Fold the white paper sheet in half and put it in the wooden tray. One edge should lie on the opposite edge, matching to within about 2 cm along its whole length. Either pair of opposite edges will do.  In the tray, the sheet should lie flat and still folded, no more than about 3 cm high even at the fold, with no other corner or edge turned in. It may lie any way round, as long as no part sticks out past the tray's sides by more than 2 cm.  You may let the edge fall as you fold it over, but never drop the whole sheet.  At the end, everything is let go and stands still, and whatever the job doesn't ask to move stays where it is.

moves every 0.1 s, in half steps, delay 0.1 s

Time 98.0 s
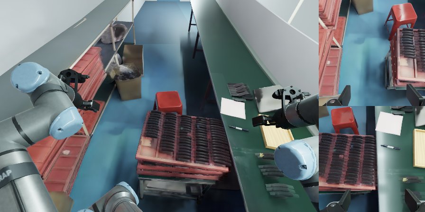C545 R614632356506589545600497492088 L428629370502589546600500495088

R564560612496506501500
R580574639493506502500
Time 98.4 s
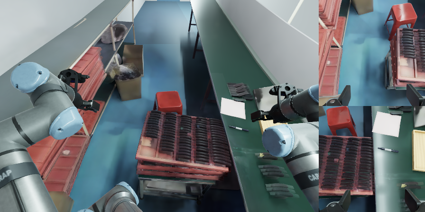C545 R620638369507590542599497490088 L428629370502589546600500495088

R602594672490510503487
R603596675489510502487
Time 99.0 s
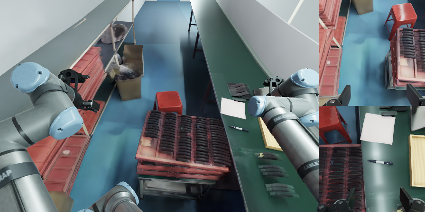C545 R636653397508593536599498485075 L428629370502589546600500495088

R600610672488514504485
R601612670486512504486
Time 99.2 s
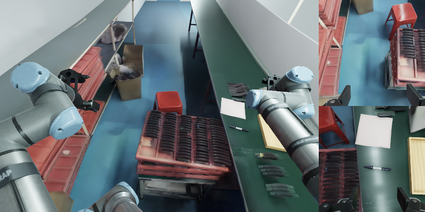C545 R642659407508594534598498482068 L428629370502589546600500495088

R599616669486512504486
R598620667486512504487
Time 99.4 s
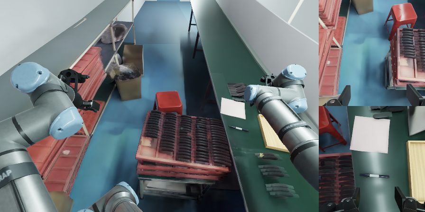C545 R650667420508595530598498478057 L428629370502589546600500495088

R597626664488512504488
R593630661488512504488
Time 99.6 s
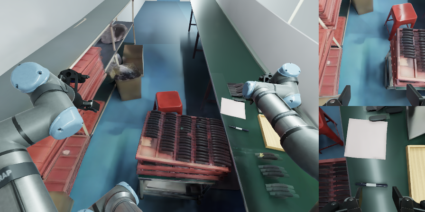C545 R654672428508596528597498477053 L428629370502589546600500495088

R591636656490512505490
R590642651490512505491
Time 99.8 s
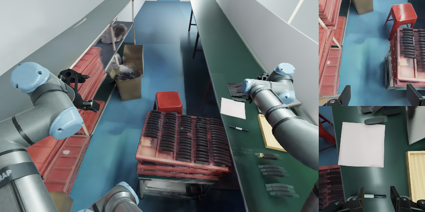C545 R660680438508596525597499474047 L428629370502589546600500495088

R585652643490510505500
R583660638492510506500
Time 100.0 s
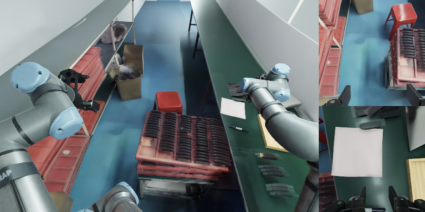C545 R666690449508597522596499472040 L428629370502589546600500495088

R572664619492506504500
R562668605495504502500
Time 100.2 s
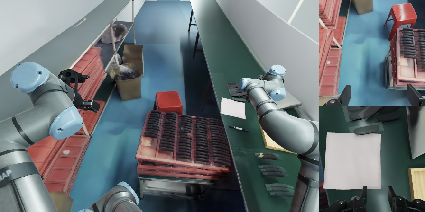C545 R670696456507598521595499470038 L428629370502589546600500495088

R546656578
R535644557
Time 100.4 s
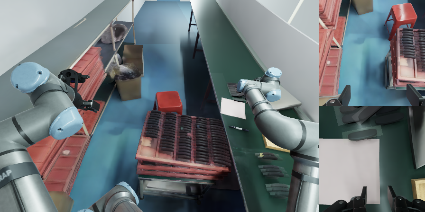C545 R674706463507598519595500469038 L428629370502589546600500495088

R521614535
R513586522
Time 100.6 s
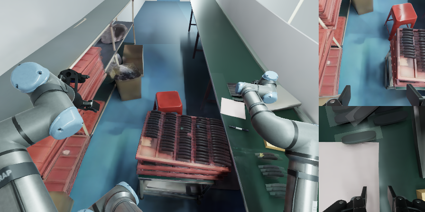C545 R677717468507598519595500468038 L428629370502589546600500495088

R509556512
R504534506
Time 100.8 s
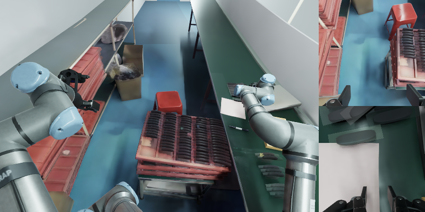C545 R678723470507598519595499468038 L428629370502589546600500495088

R503520503
R502510501
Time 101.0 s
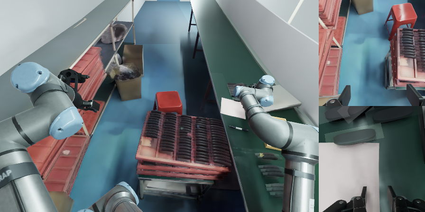C545 R678725470507598519595499468038 L428629370502589546600500495088

R502506501
R502504501
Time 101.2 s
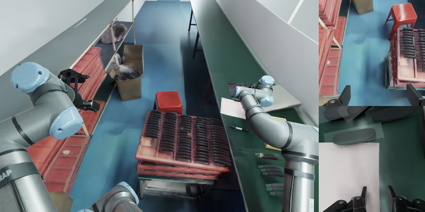C545 R679726470507598519595499468038 L428629370502589546600500495088

R502504501
hold
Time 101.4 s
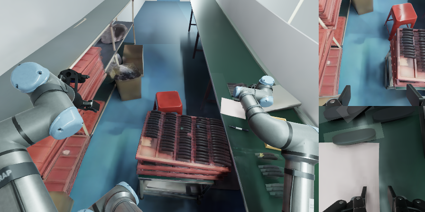C545 R679726470507598519595500468038 L428629370502589546600500495088

hold
hold
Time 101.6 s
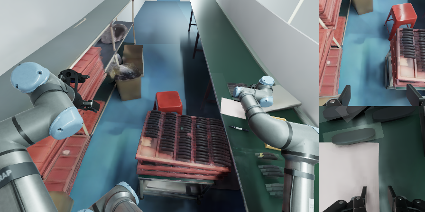C545 R679726470507598519595500468038 L428629370502589546600500495088

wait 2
R500500500
R498502499
R498506499
R498508499500502500500
R498510499
R498510499
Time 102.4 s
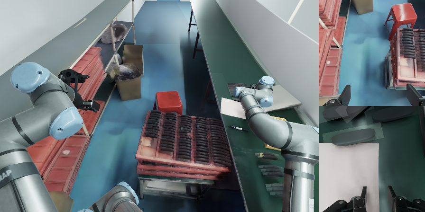C545 R679727471507598519595500468038 L428629370502589546600500495088

R498510499
R498510499
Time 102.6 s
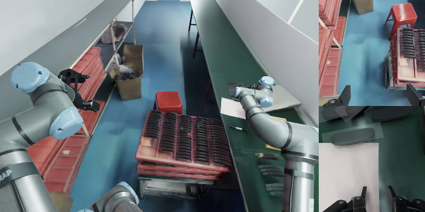C545 R679727471507598519595500468038 L428629370502589546600500495088

R498508499
R498510499
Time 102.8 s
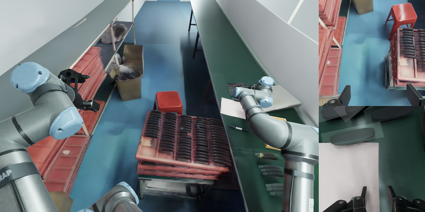C545 R679727471507598519595500468038 L428629370502589546600500495088

R498510499
R498510499
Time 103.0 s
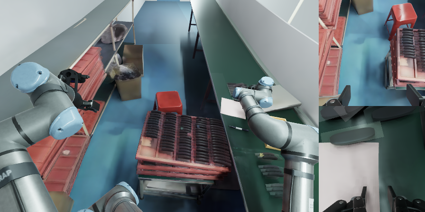C545 R679728471507598519595500468038 L428629370502589546600500495088

R498510499
R498510499
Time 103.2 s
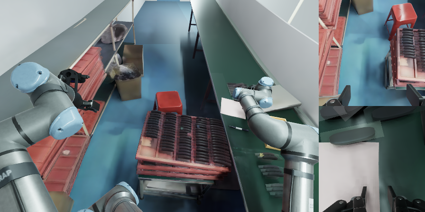C545 R679728471507598519595500468038 L428629370502589546600500495088

R498510499
R498512499
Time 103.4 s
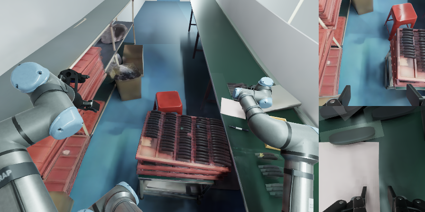C545 R679729471507598519595500468038 L428629370502589546600500495088

R498512499
R498510499
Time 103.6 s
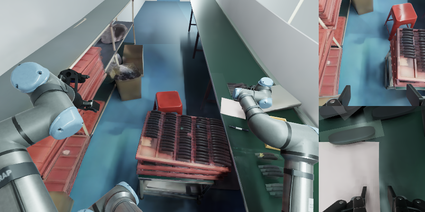C545 R679729471507598519595500468038 L428629370502589546600500495088

R500510500
R500510500
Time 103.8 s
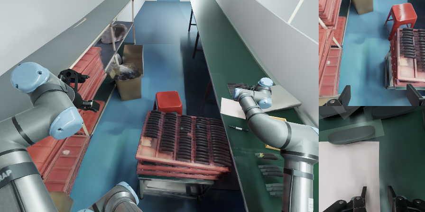C545 R679730471507598519595500468038 L428629370502589546600500495088

R500510500
R500510500
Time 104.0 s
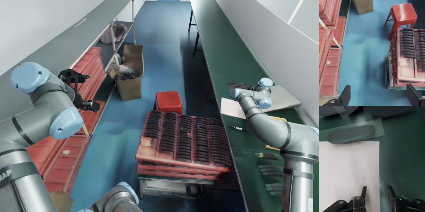C545 R679730471507598519595500468038 L428629370502589546600500495088

R500508500
R498508499
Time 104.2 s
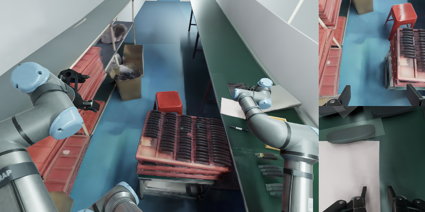C545 R679731471507598519595500468038 L428629370502589546600500495088

R498510499
R498510499
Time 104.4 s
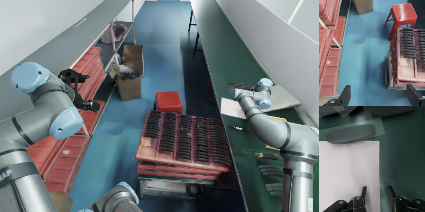C545 R679731471507598519595500468038 L428629370502589546600500495088

R498512499
R498510499
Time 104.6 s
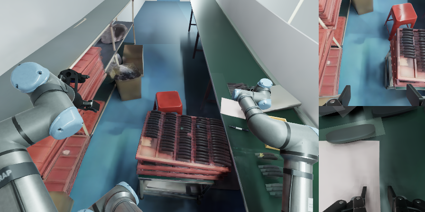C545 R679732471507598519595500468038 L428629370502589546600500495088

R498510499
R498510499
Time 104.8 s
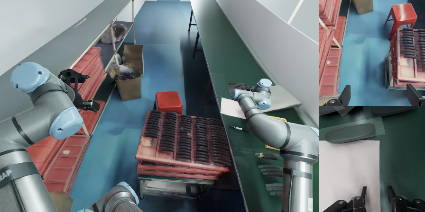C545 R679732471507598519595500468038 L428629370502589546600500495088

R498512499
R500500500
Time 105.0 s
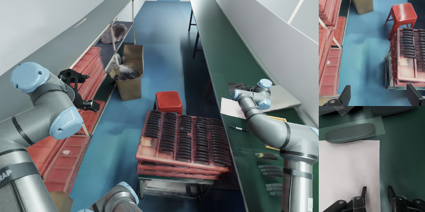C545 R679732471507598519595500468038 L428629370502589546600500495088

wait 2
R499496497
hold
R499498497500500500463
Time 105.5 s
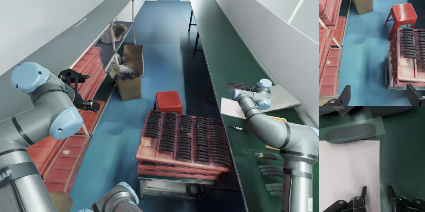C545 R679732471507598519595500468038 L428629370502589546600500495088

R499500497500500500463
R499500497500500500463
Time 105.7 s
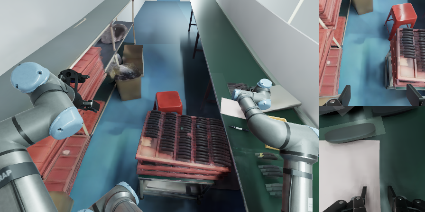C545 R679732471507598519595500468038 L428629370502589546600500495088

hold
R503502497500500500477
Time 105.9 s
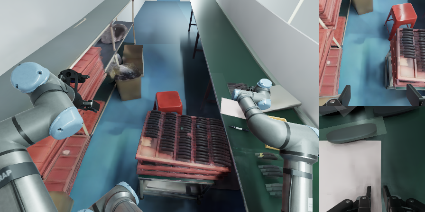C545 R678732471507598519595500468024 L428629370502589546600500495088

R496502499500500500491
R497502501500500500492
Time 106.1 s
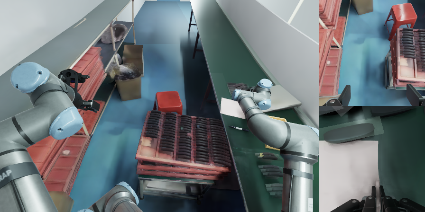C545 R679732470507598519595500468009 L428629370502589546600500495088

R497502501500500500492
R497502501500500500492
hold
R496498492
R495494483
R495488473
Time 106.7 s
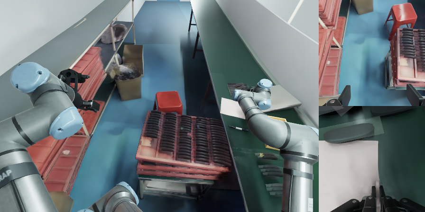C545 R679732470507598519595499467009 L428629370502589546600500495088

R494482462
R498458465
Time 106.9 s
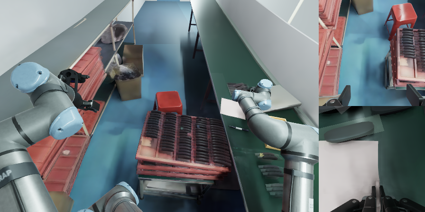C545 R679732469507598519595499468009 L428629370502589546600500495088

R499434472
R500390481
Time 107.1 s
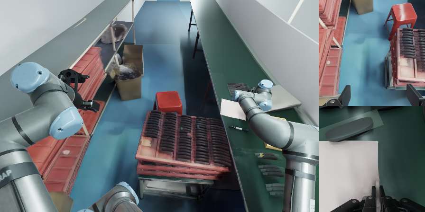C545 R678730467507598518595499468009 L428629370502589546600500495088

R502356488
R507320487
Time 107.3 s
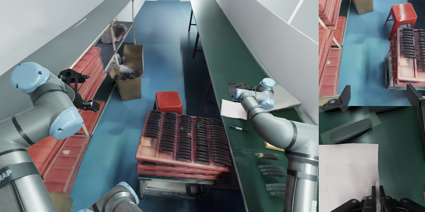C545 R678725465507598518595499468009 L428629370502589546600500495088

R513292488
R528280474
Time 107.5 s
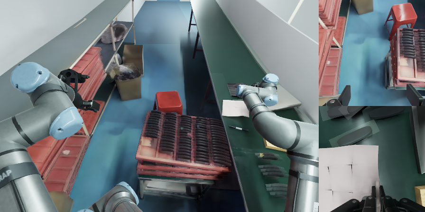C545 R679715465507598518595499468009 L428629370502589546600500495088

R544276460502496501492
R571294432
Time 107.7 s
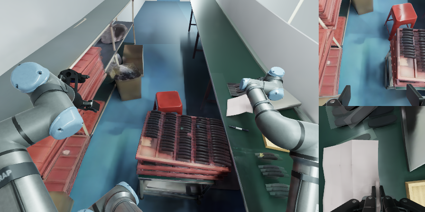C545 R680703464507598518595499468009 L428629370502589546600500495088

R596314409500494500492
R622352384500492500492
